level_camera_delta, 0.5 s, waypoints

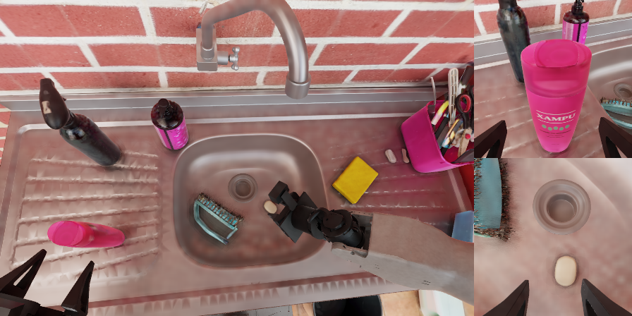R 173 687 90, -41 86 31, 63 2 77, 43. L -236 492 -28, 22 37 90, 97 0 -24, 80. Camera 662, 9 94 31, 100 -10 0

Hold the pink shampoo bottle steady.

R464447485508493511501 L493480472500500500471
